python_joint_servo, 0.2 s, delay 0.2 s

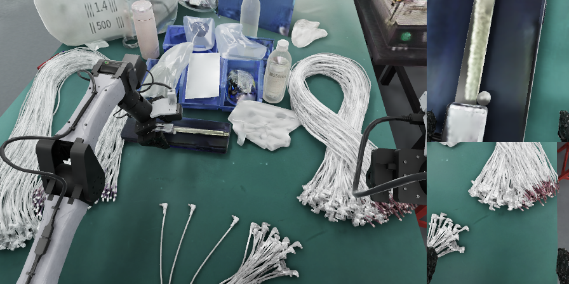R joints -13 76 99 -84 -5 -13, 274 -302 322, 50 -1 -87, 2 -100 2, 94. L joints -3 165 166 -83 30 76, 545 148 39, 9 -50 -86, -99 -14 -2, 94. Camera 1 -59 716, 61 8 -79, 14 -99 0
right.servo_j([-0.222, 1.324, 1.728, -1.461, -0.095, -0.223])
right.gripper.move(0.094)
left.servo_j([-0.054, 2.885, 2.899, -1.442, 0.519, 1.334])
left.gripper.move(0.094)

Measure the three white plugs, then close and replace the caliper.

left.servo_j([-0.054, 2.880, 2.900, -1.446, 0.519, 1.338])
left.gripper.move(0.077)
